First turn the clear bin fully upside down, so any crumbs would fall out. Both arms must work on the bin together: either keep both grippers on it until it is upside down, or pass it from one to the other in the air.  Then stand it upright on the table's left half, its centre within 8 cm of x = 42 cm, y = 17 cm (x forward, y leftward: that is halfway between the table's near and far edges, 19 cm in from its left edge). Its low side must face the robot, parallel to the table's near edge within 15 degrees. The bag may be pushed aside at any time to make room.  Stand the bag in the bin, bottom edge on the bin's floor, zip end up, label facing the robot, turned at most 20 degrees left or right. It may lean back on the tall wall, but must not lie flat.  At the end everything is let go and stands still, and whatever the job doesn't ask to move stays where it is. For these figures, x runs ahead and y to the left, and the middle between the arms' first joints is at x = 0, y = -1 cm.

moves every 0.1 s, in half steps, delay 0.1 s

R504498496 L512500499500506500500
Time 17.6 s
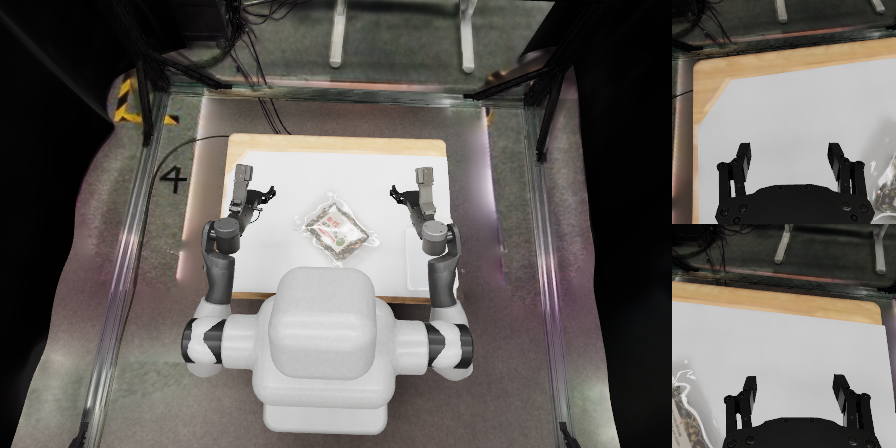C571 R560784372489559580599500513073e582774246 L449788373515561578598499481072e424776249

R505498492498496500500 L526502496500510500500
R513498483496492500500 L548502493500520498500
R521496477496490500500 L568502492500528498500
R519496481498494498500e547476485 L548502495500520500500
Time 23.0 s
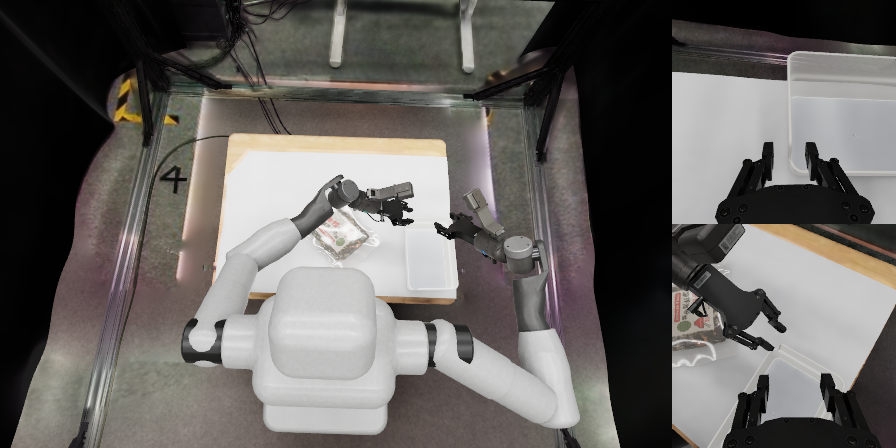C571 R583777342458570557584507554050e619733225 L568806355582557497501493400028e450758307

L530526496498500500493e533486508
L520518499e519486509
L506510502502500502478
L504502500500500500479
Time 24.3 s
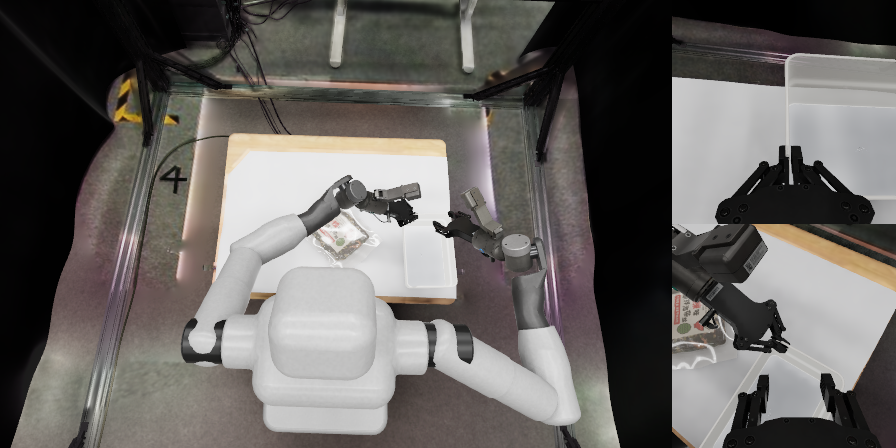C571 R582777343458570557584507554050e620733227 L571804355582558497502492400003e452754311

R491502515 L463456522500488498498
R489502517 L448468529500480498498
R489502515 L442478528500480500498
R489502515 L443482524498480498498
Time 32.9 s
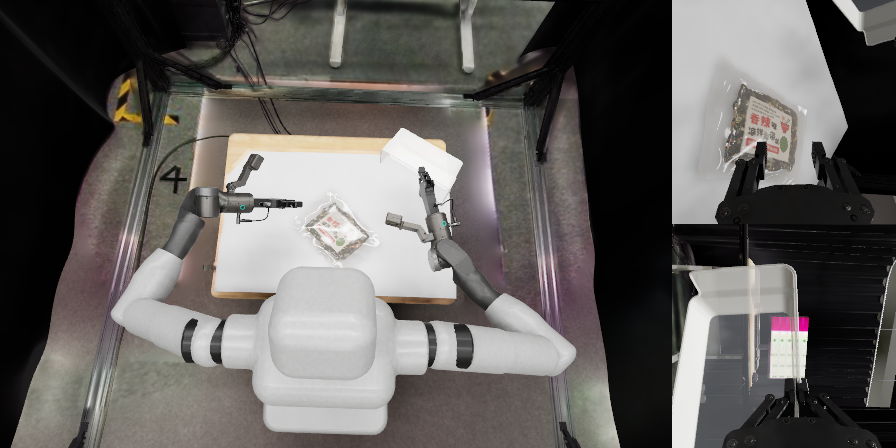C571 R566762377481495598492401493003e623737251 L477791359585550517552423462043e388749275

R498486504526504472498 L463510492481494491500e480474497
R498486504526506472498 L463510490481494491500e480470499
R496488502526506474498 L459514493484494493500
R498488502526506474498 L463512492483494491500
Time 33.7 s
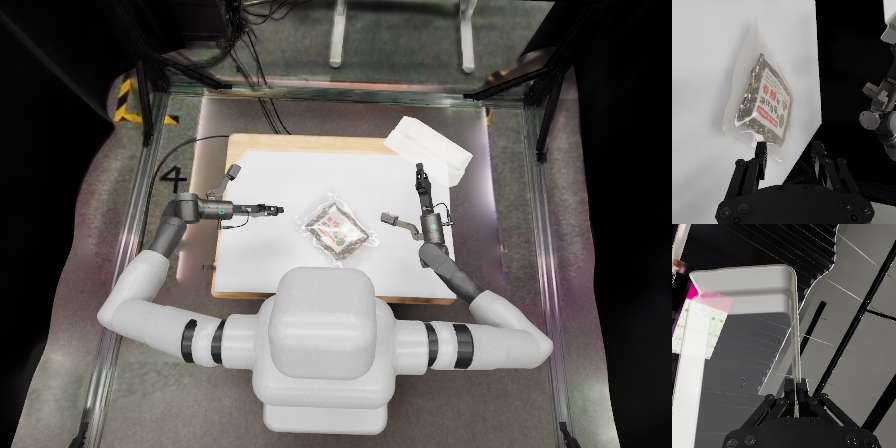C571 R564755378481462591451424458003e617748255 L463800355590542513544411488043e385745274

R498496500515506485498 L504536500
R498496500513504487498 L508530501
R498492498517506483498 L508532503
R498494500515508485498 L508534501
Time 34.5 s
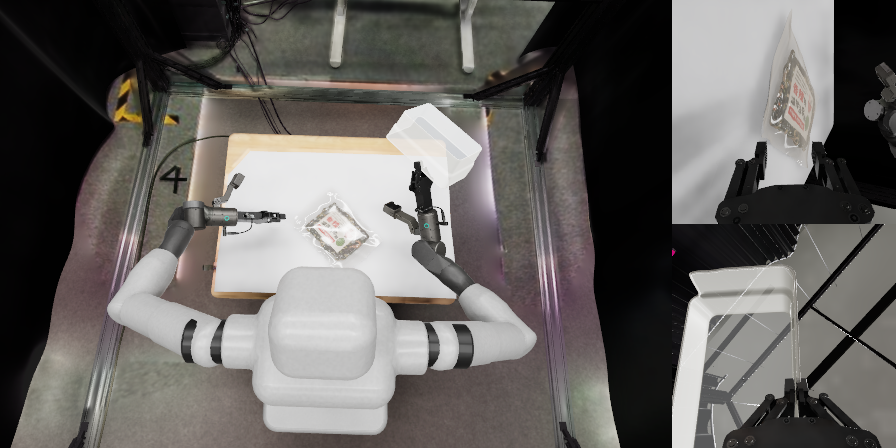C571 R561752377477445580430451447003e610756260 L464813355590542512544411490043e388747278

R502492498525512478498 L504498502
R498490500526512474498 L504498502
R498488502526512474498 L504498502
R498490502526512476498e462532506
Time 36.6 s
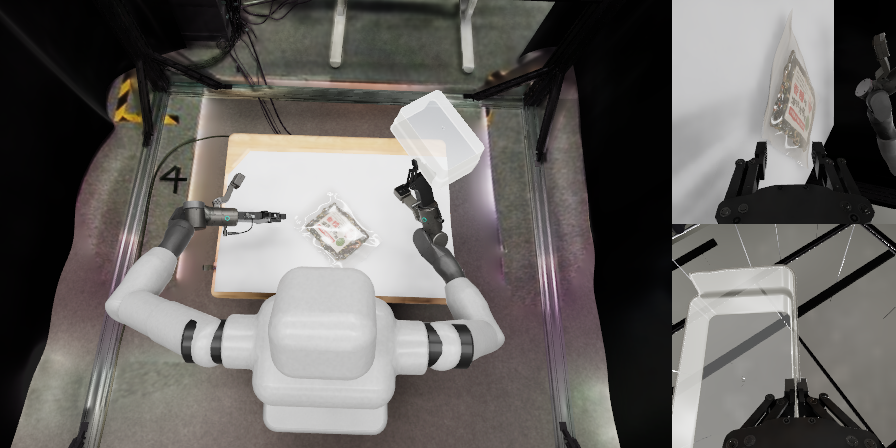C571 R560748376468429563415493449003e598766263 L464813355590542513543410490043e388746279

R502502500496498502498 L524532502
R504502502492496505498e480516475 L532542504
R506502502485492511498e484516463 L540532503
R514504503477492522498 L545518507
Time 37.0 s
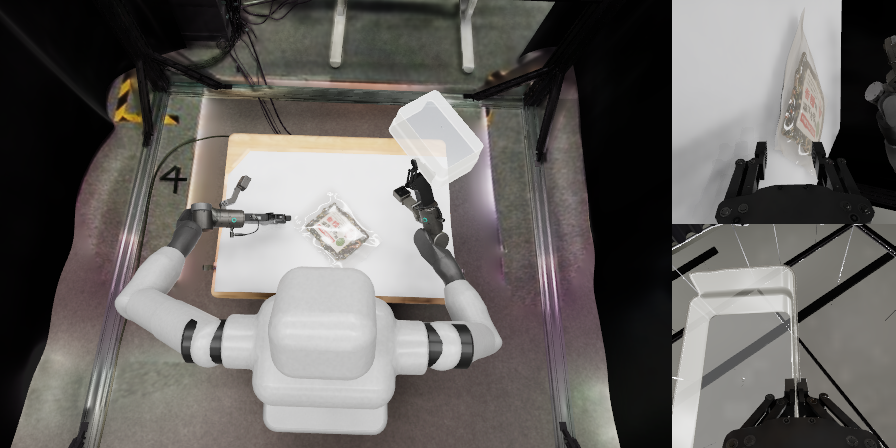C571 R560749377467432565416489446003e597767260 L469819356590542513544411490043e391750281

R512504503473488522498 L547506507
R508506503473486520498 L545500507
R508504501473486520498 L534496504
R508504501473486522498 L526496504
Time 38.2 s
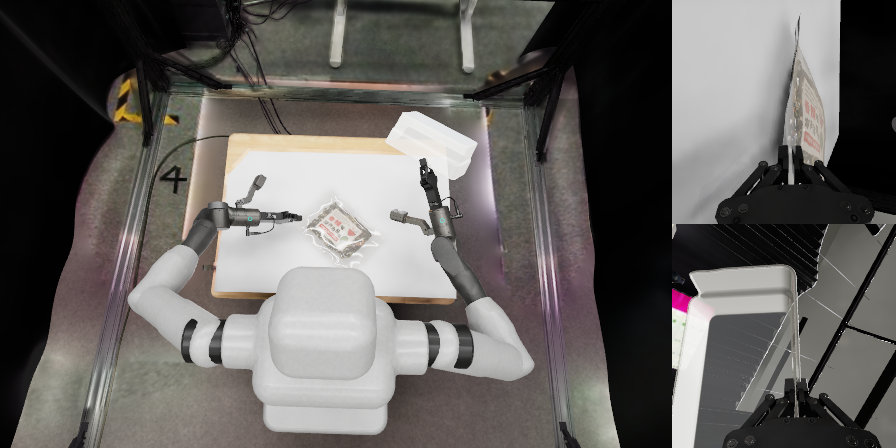C571 R566754380471465589453424455003e610756247 L480820357590542512543410490004e396754283

R502508504473486520498
R500508504473488520498
R500508502471490518498 L500496498502500502496
R498508502471490518498 L498490498504502502497
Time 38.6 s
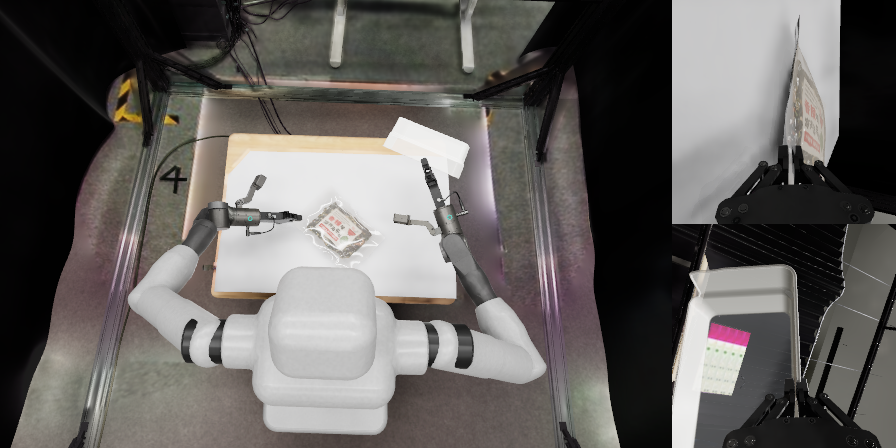C571 R567757381467480592469410469003e614751246 L480820358590542513543411490004e396753283

R494510502471488518498 L496476496510508503497
R492512503469490518498 L496464496516510505497
R492512503469492518498 L498446496522514507498
R488512501471490518498 L497436492529518508498
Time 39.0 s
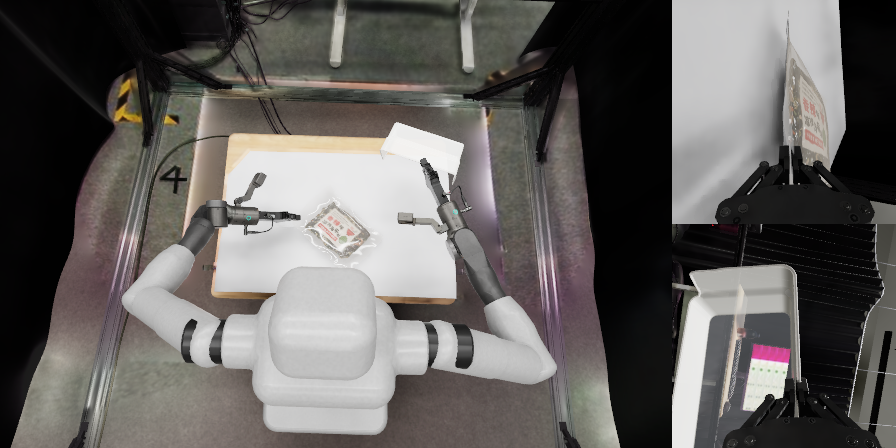C571 R567760382463496593484402489003e618746246 L479816356589545511547414480002e393751282

R488514501471492516498 L498426494531520508498
R486512503471492514498 L497426492531520510498
R482512503469492516498 L497426490531520508498
R482512505469494516498 L495428486531520508498
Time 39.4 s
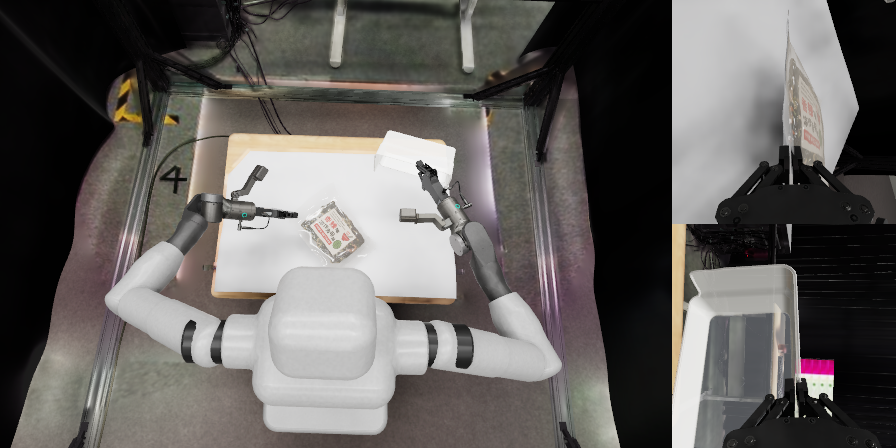C571 R564765382456515589499401516003e619744249 L477802354586551509549426453002e386742280

R480514503469494514498 L491432485531520510498
R478518501469494514498 L491430483531520510498
R476520502467494512498 L489432479529520508498
R474520502467494512498 L486434475529520508498
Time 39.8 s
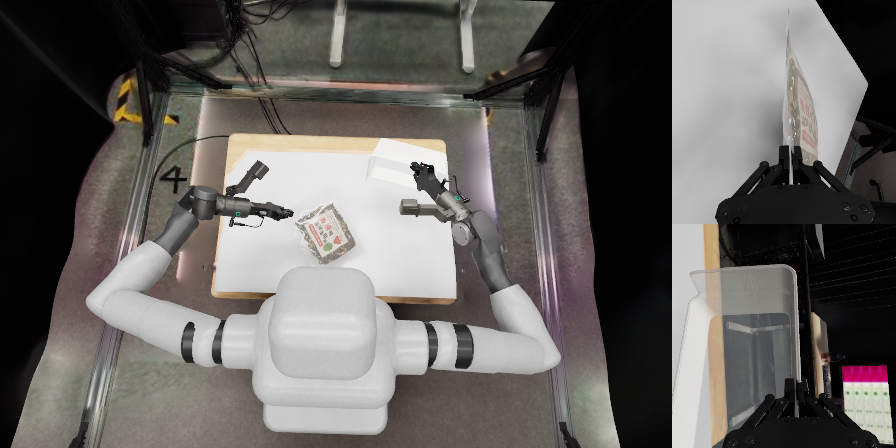C571 R561769383452529583506407537003e619745253 L475792352583555509547441435002e381735278

R472520504467496512498 L484438473531520510498
R470522504467498512498 L484438471531520510498
R466522502467496512498 L484438469529520510498
R466524502467496512498 L482438469529520510498
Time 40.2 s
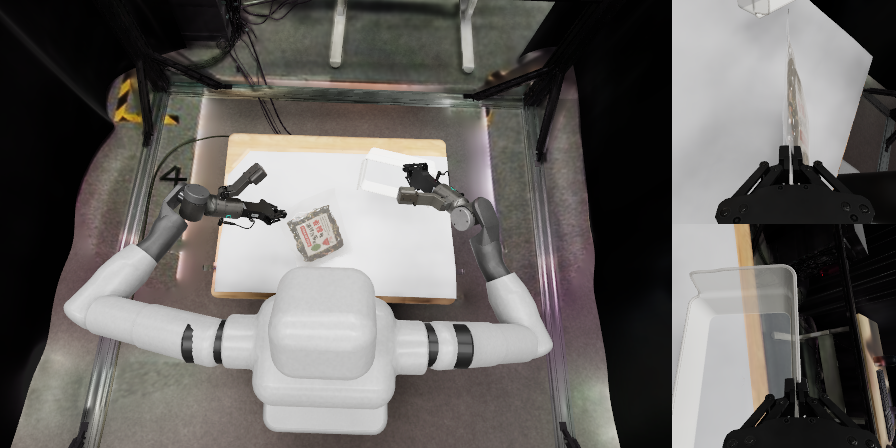C571 R556775383447545572513421559003e617747260 L471781346579560510541460418002e376725273

R466524504467498510498 L480436467529520510498
R464524502467498510498 L478436463529520510498
R476512502480498505498 L488458477516512505498
R476514502480498505498 L488460475514510503498
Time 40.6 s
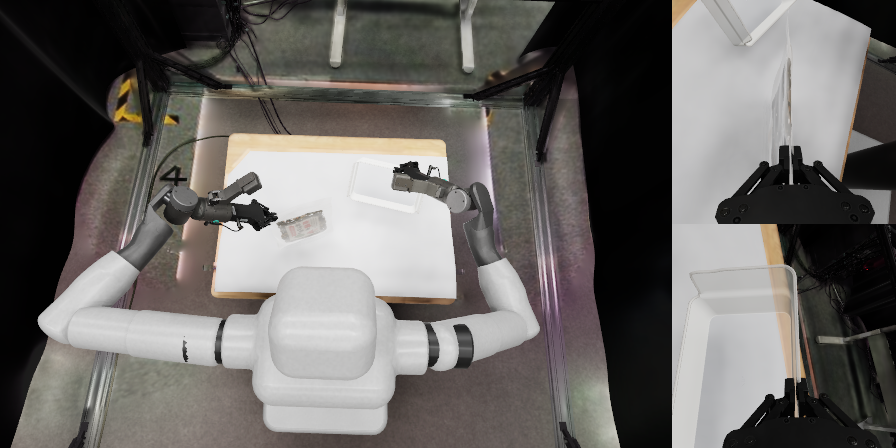C571 R550780383443557560518438576003e613750269 L466770341576564512532480407002e373714265

R470524500468496508498 L484448465520514505498
R462526501465496510498 L477440459521514509498
R464524502467498510498 L475442460519514509498
R462526501465498510498 L475442460518514507498
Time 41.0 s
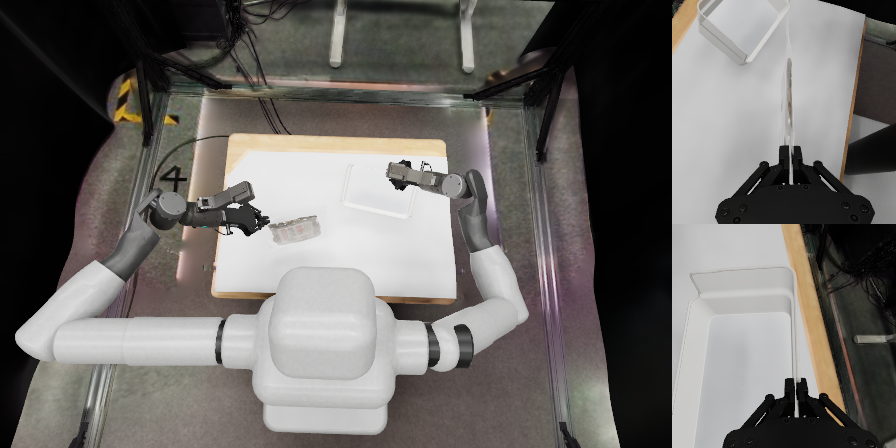C571 R544786383439565545520457588003e608752278 L462760334574565514524493403002e372703257

R464526500464496508498 L476446464516512505498
R478512501480498505498e492484537 L486468477510506503498
R482510501484498505498e498480530 L491472481508504503498e512460469
R484518499478498503498 L490468475508508503498e514460465
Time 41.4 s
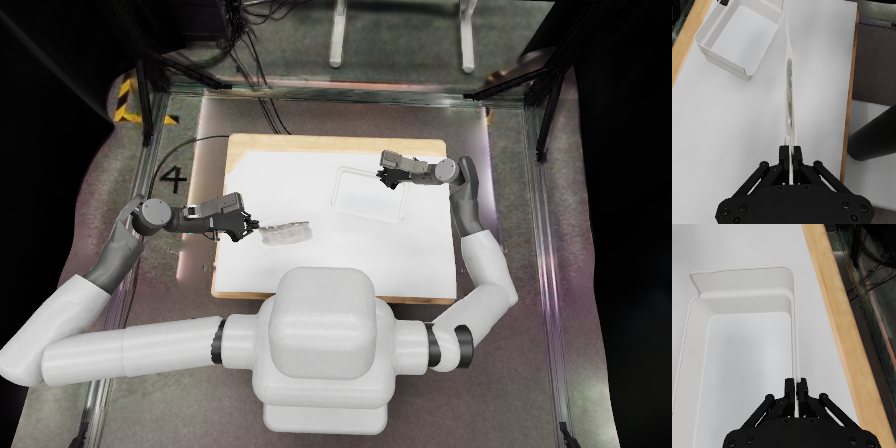C571 R539791383435570530521478595003e603751288 L457751329573566517518505402002e374692246

R478516499478498505498 L486472475506508504498
R482508499486498505498 L493480482504504502498
R486510499486498503498e498482524 L495484484504504502498
R484510499484498505498e498478526 L497484484504504502498
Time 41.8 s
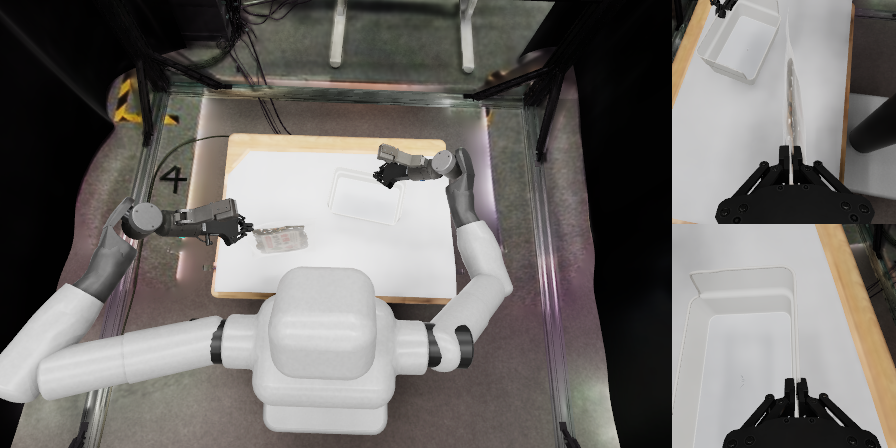C571 R535794383432571520520492598003e600749293 L454747325572568517514510401002e376687241

R490512501488498503498 L497484486504504500498e503510480
R490510499488498503498 L499486488504504500498e501516482
R486506497488498503498 L499486490
R486506499488498503498e495480522 L499486488502504500498
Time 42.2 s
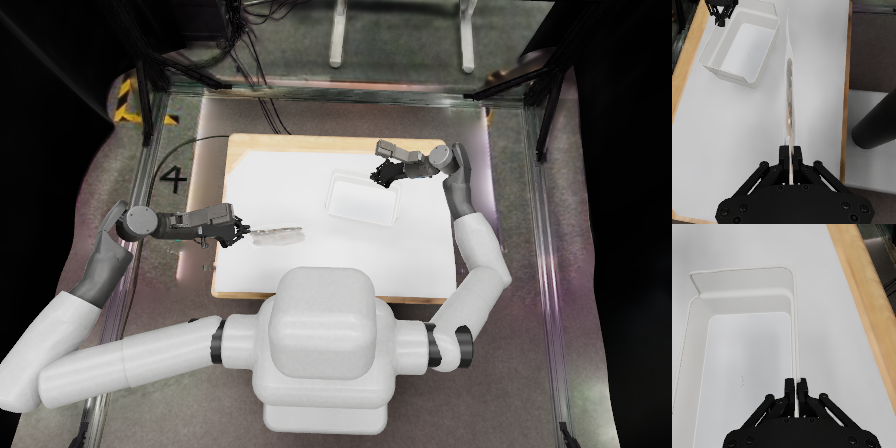C571 R533796383431571514520500598003e599747297 L453744324571568518513512402002e377687238

R486506497488498505498e495478522 L499486488504504500498
R496506500494498500498 L501490492
R496502498 L502496494e498516494
R494498496 L504498494e496518498
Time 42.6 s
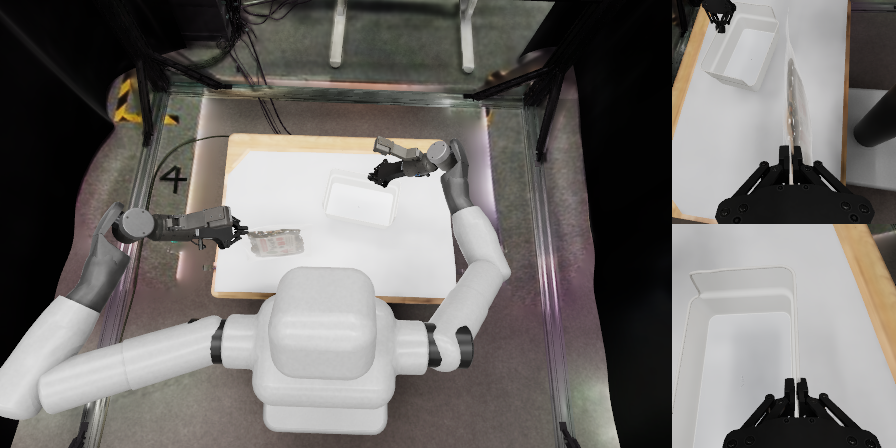C571 R532797384430571510520506598003e598744301 L452743322571568518512514402002e378687236

R496498496 L506496496
R496498496 L506498496
R496498496 L506498496
R498498498 L504498496
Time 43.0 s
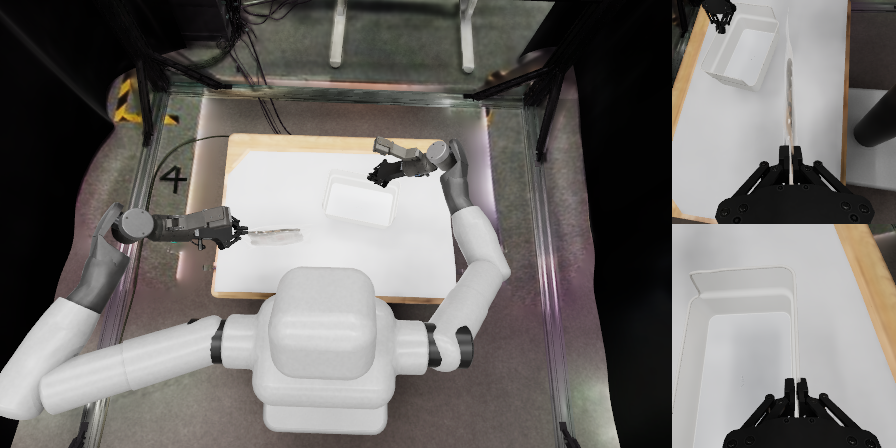C571 R532797383430571510520506598003e598744301 L453743322571568518512514402002e377688235

hold
hold
hold
hold
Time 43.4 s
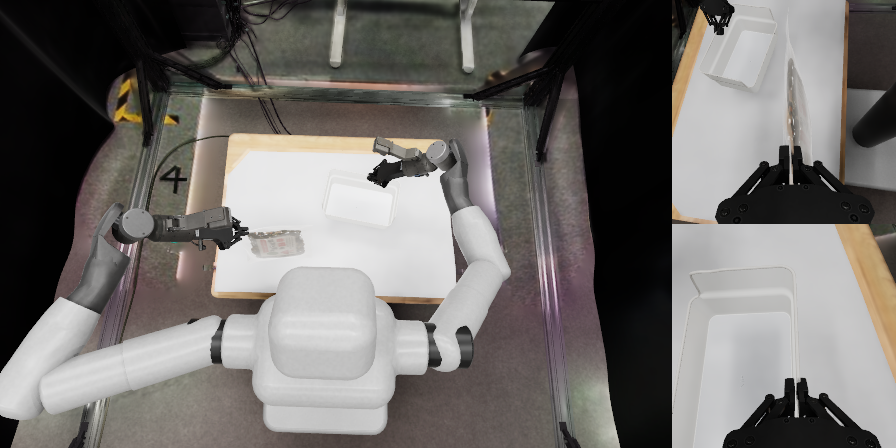C571 R531797383430571509519506598003e597744301 L453742322572567518511514402002e377689235

R480500497500498500498
R461502493500496500498
R441506490500492500498
R433508488500490500498
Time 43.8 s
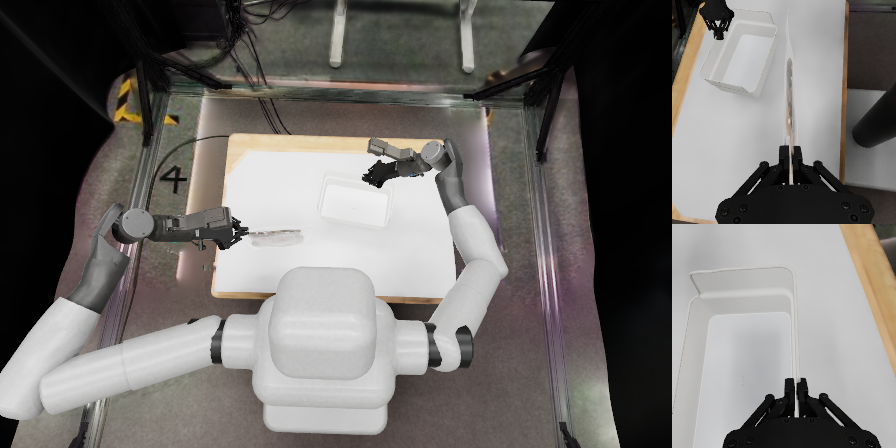C571 R526797382429570507517507598003e596745302 L453742322572567518511514402002e377689235

R429508489500490498498e478492524 Le496516500
R456506495e489484519 Le494518500
R457508493500494498498
R443510490498492498498
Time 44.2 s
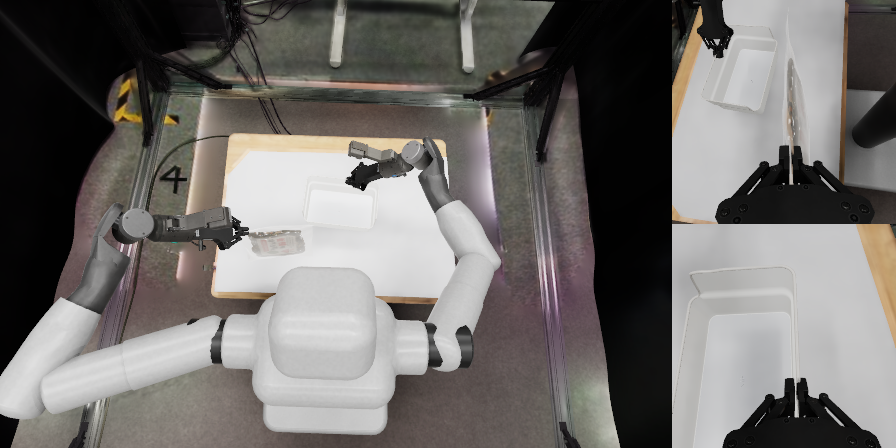C571 R514798380429571503511507599003e591744306 L453742322572567518511514402002e377690235

R427508487498490500498
R453504493
R456506495500496498498
R443508494500494498498e469490522
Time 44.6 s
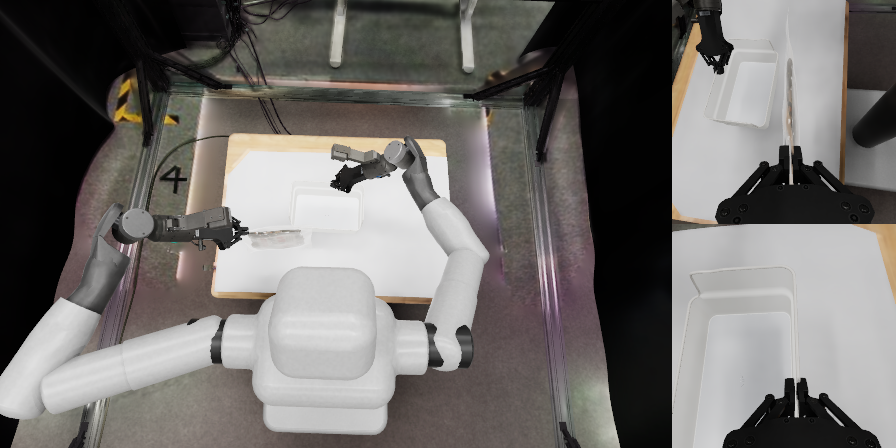C571 R502800378429570498505508600003e585744309 L453742322572567518511514402002e377691235

R425506487500490500498e460488525 Le496516502
R455508493502492498498 Le496516502
R453508493500494500498
R441508494500494500498
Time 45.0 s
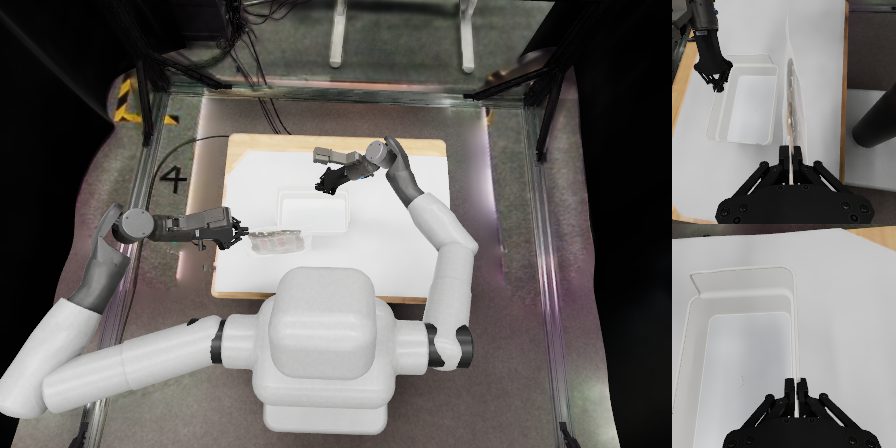C571 R490801375429571494499508600003e577743313 L453742322572567518511514402002e376692235

R427508489500490500498
R451506493502492498498
R455510493500496498498
R445516492500496500498
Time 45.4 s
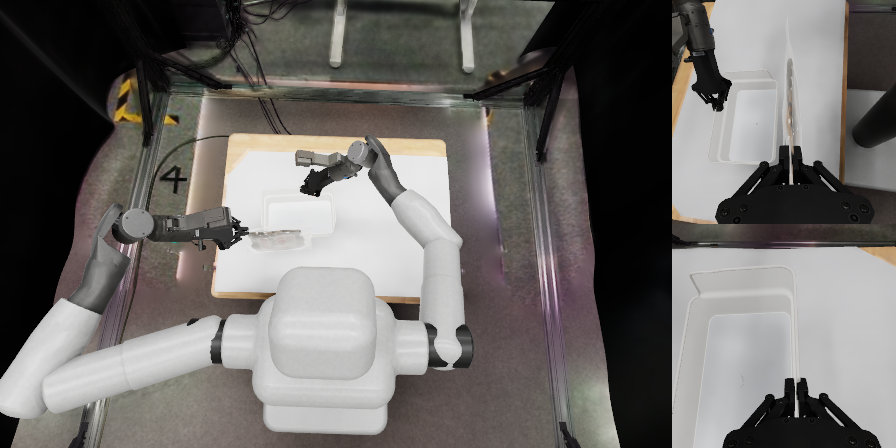C571 R478802373430571490494508599003e568743316 L453742322572567518511514402002e376693235

R439516490500494500498
R458526495e458490509
R472534500e468492504 Le496512502
R492530501 Le496514502
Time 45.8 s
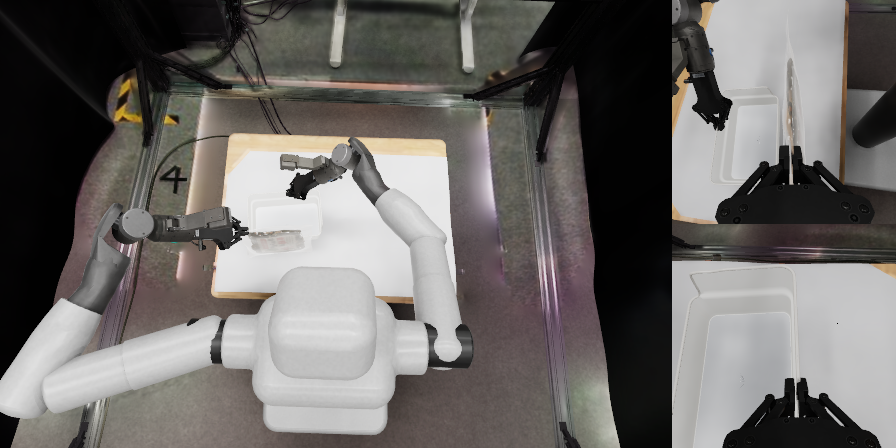C571 R467807372430570488491508599003e559742317 L453743322571568518511514402002e376693235

R498516500
R502508502500502500530
R500506500500500500530
R500504500500500500522
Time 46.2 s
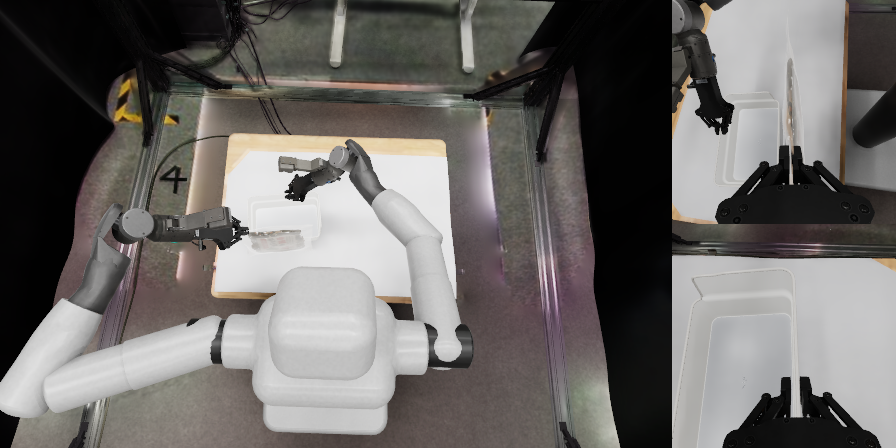C571 R466808372430571488491508599017e557742317 L453742322572567518511514402002e376694235

R502504498500500500506
R514492501500500500505
R526482504500502498505
R543466509500502498512 L500500504
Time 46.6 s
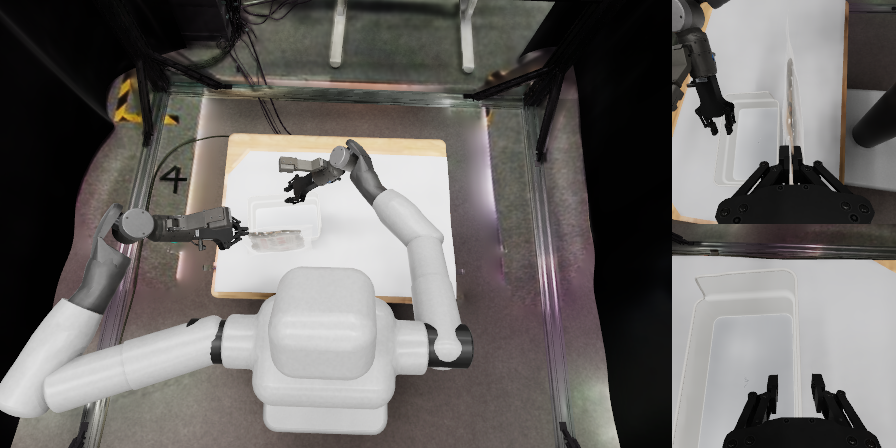C571 R469807372431571488491508599034e560741317 L453742322572567518511514402002e376695236

R549450509500500502510e561476506 L500500506
R549452511502502502506e559474506 L499500508
R557464506504506500510 L497498514
R560464498504510506509 L497498520
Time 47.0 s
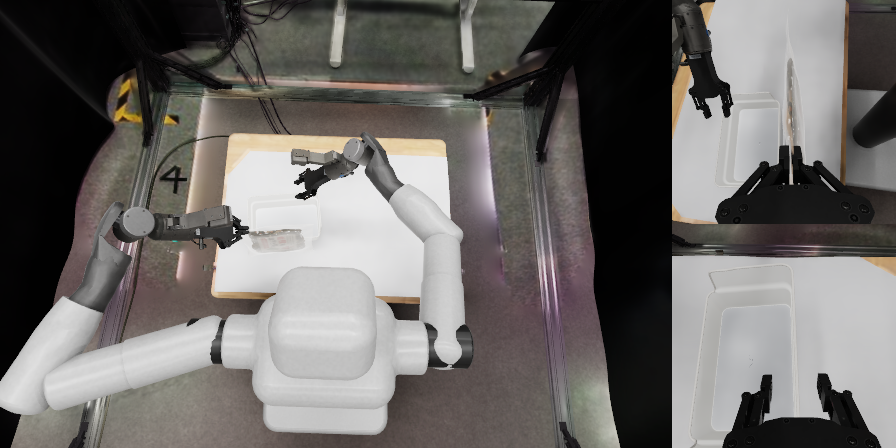C571 R478798373429570489493508599047e572738317 L453742323572567518511514402002e375696238

R560466498505512508505 L497498520
R559474490503516510506 L496498528
R561476486505518514506 L494496536
R557484486505516512500 L496496534
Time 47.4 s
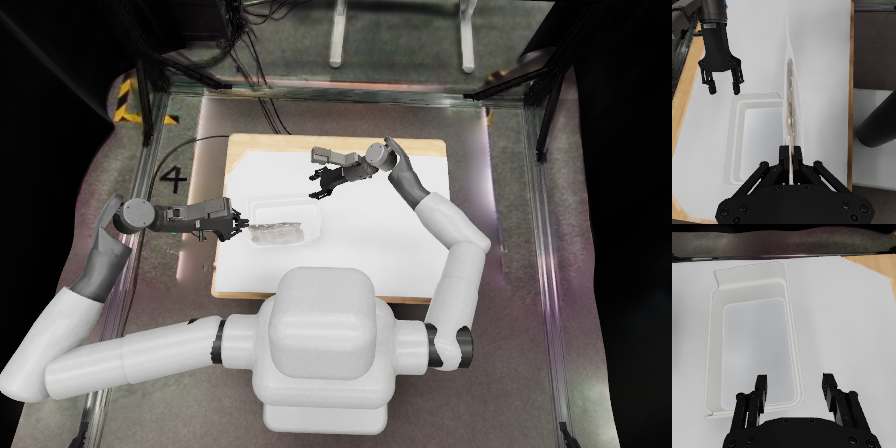C571 R489792372425566498502505600054e587740311 L453742328572568518511514402002e374698242

R555484484505518512506 L497496540
R561480484505520514505 L495496548
R557488486505518510500 L497494544
R553486486505518512505 L497494546
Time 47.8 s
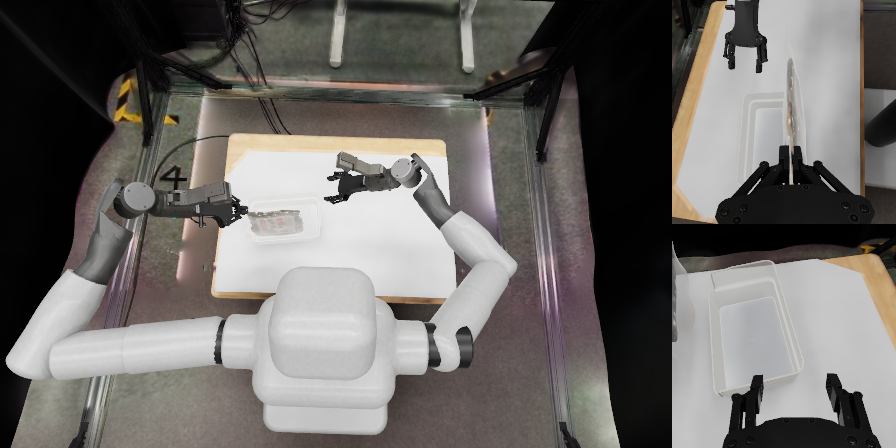C571 R501788369420558511515502599060e602742299 L452741336572568518511514402002e372702251

R559480482505520514505 L495494552
R559488486505518510500 L495494546
R555486484505516512506 L497492546
R555484486505518512505 L495492548
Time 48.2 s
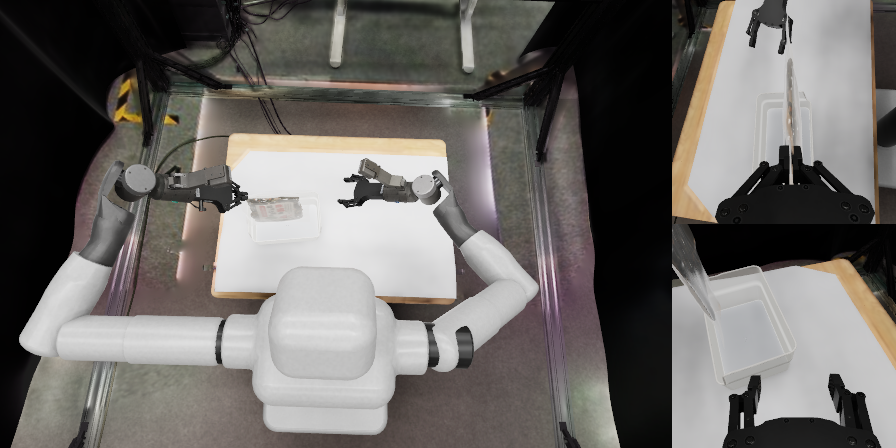C571 R512784367417550523527500596066e612742286 L451741345571568517511514402002e372707261

R555490488505518508500 L497490544
R527494490502508506500 L498492526
R520498495500506504500e508502475 L498494524
R520494497502506504500 L496496528
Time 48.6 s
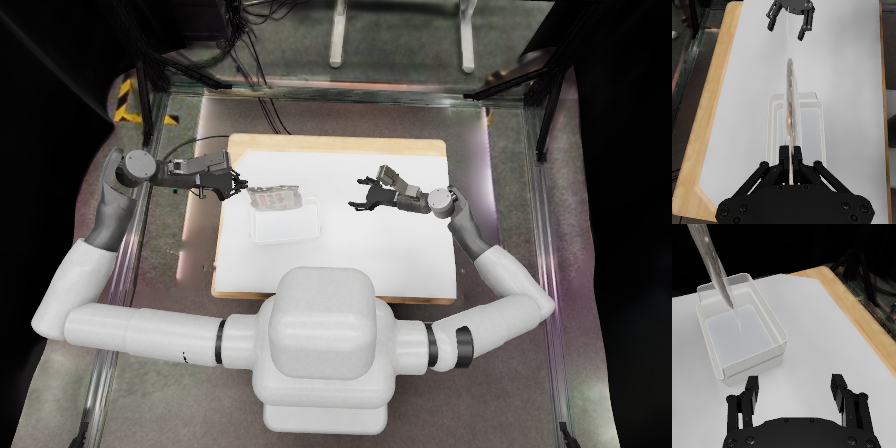C571 R520782365416544532536500593069e618739277 L450740352572568517511514402002e373710268

R522496497502506504500 L498494530
R516498497 L497494522
R510500499 L497494518
R504500502 L497496516
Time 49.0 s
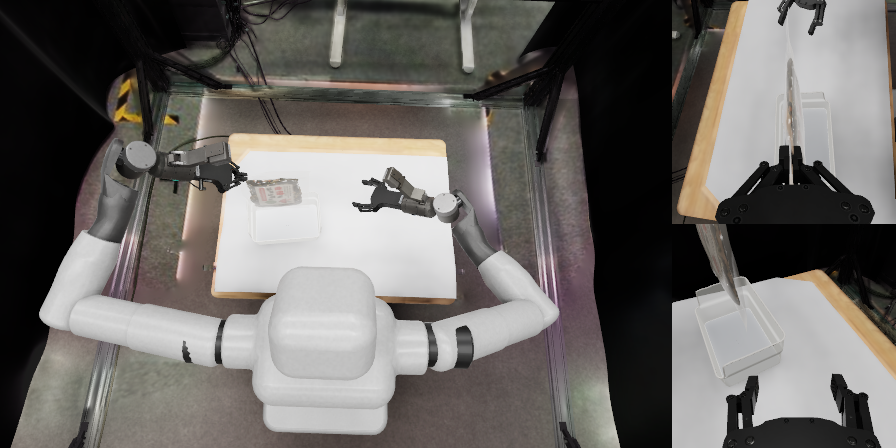C571 R523781364416542535538500592069e619739274 L450740357572568517511514402002e374712273

L499496516
L499498516
L499498510
L499498508
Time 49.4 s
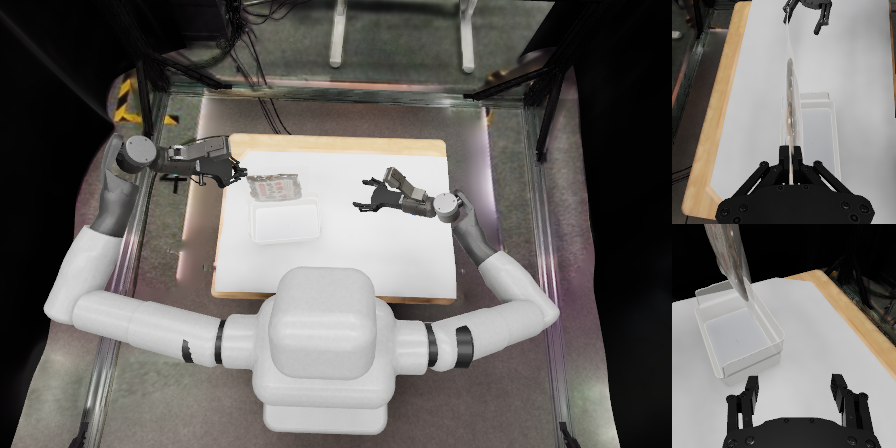C571 R523781364416542535538500592069e619739273 L450739360572567518511514402002e375713276

L497498510
L499498508
L498498504e500490502
Le498490500
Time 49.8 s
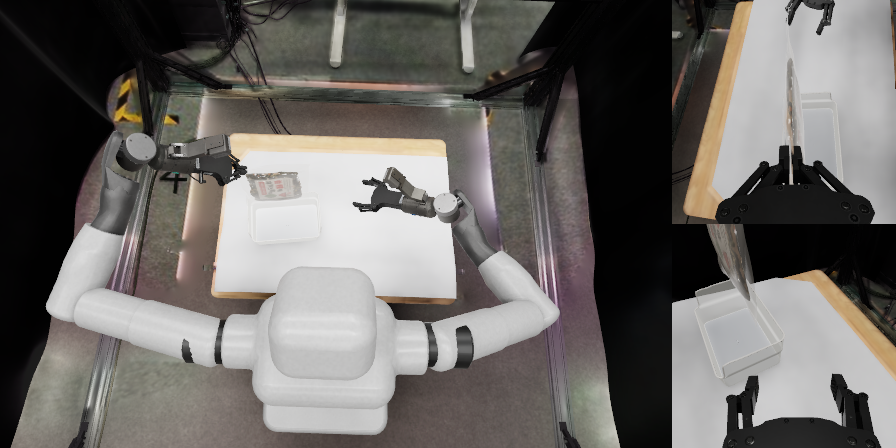C571 R523781364416542535539500592069e619739273 L450739361572567517511514401002e375713277

L494498502
L496498502
L496498502
hold
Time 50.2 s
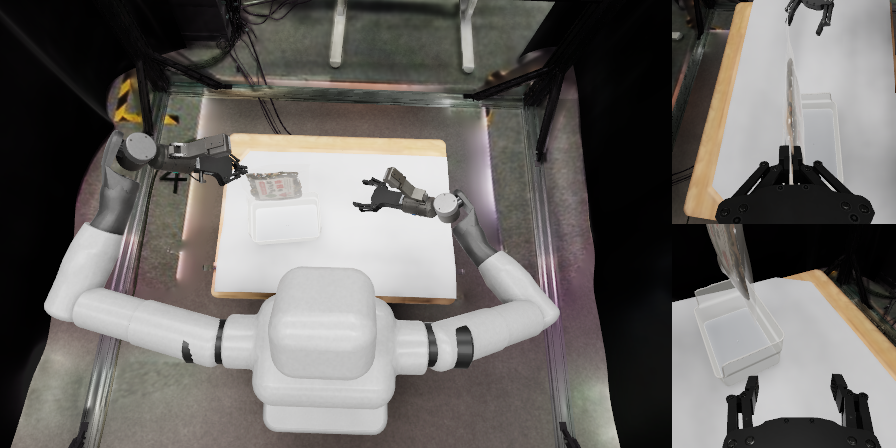C571 R523781364416542535539500592069e619739273 L450739361572567518511514402002e375713276

hold
hold
hold
hold
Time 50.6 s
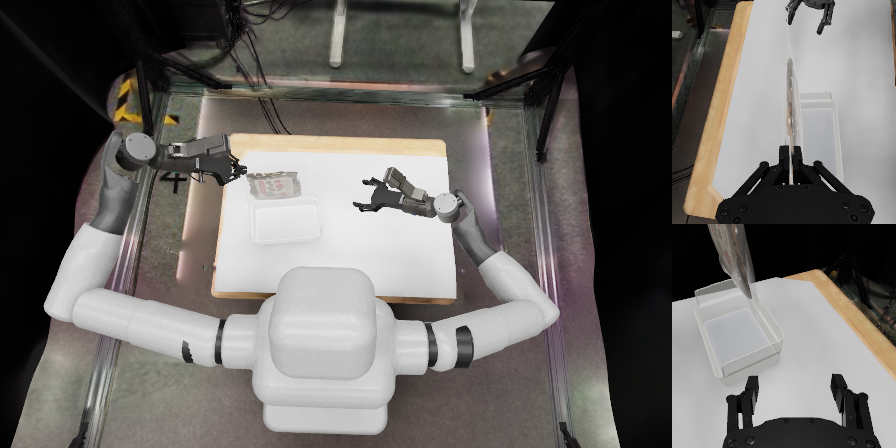C571 R523781364416542535539500592069e619739273 L450739361572567518511514402002e375713276

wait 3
L500510506
L501520510500498498498
L501546514500498496498
L501568514498500496498
L500554506
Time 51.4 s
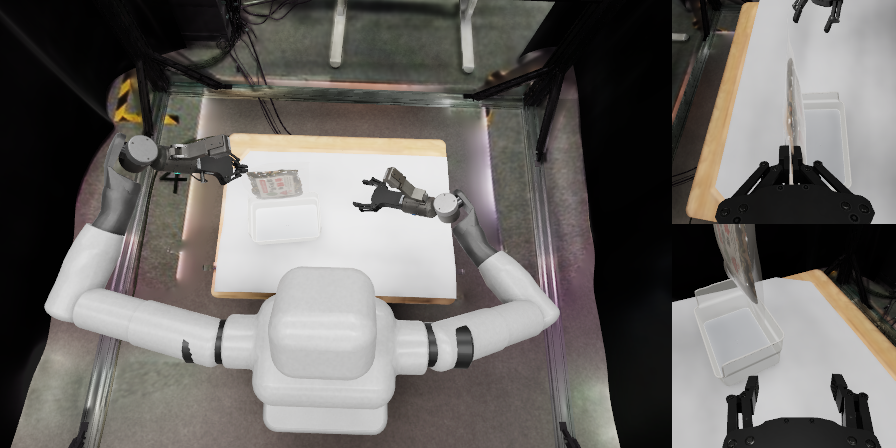C571 R523781364416542535539500592069e619739273 L449744364573566520513515402002e375713276

L502552504
L503556508
L502560504
L502548506
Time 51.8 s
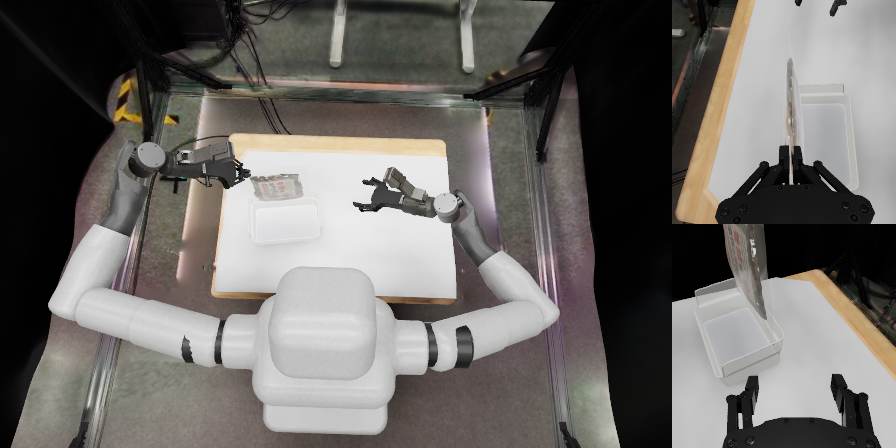C571 R523781364416542535539500592069e619739273 L449755366573566519513514402002e376716277

L503538508
L502530506
L502524506
L502522504
